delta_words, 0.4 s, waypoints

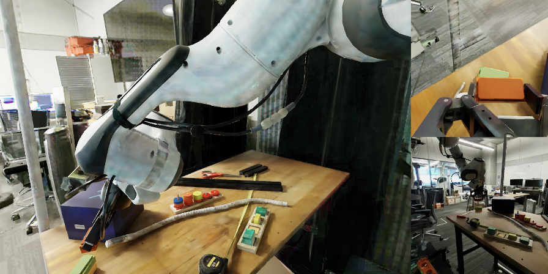R -290 350 448, -58 81 -7, -15 -1 99, 63. Camera 471, -1 25 97, 100 5 0

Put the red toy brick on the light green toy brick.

R left 4 down 29 near 3 tipnear 1 cw 9 tipleft 3 close 40
